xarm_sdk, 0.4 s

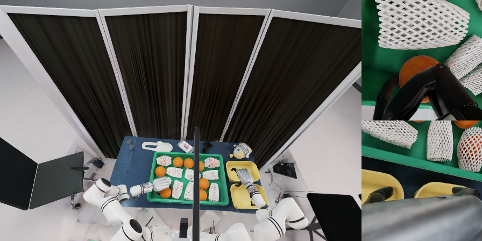R 406 -347 128, 15 46 -88, 95 19 26, 90, tips -16 74 138, -22 151 140, -26 81 85, -45 81 83, -54 83 61. L 302 142 61, -25 -27 -93, 44 -89 14, 74, tips 15 80 133, 28 142 140, 27 81 83, 47 80 82, 56 81 61. Camera -63 30 1229, 67 3 -75, 7 -100 2
right.set_servo_cartesian([405.9, -347.0, 128.3, 163.7, -24.0, 108.1])
right.set_gripper_position(787)
right.move_thumb(-16.1, 74.2, 138.3)
right.move_index(-21.7, 151.0, 139.5)
right.move_middle(-25.8, 80.5, 84.9)
right.move_ring(-44.6, 81.4, 83.5)
right.move_little(-54.4, 83.4, 60.5)
left.set_servo_cartesian([302.4, 141.9, 60.6, 171.5, 19.9, 23.5])
left.set_gripper_position(655)
left.move_thumb(14.9, 79.6, 132.8)
left.move_index(27.9, 141.6, 140.4)
left.move_middle(27.5, 81.4, 82.5)
left.move_ring(47.0, 80.2, 82.5)
left.move_little(56.4, 81.4, 61.0)

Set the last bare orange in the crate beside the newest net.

right.set_servo_cartesian([405.9, -347.3, 128.4, 163.7, -24.1, 108.1])
right.set_gripper_position(843)
right.move_thumb(-16.0, 74.5, 138.1)
right.move_index(-21.8, 150.6, 139.6)
left.set_servo_cartesian([300.4, 142.4, 61.5, 171.4, 19.8, 23.4])
left.set_gripper_position(767)
left.move_thumb(15.3, 77.1, 134.4)
left.move_index(27.7, 144.1, 140.3)
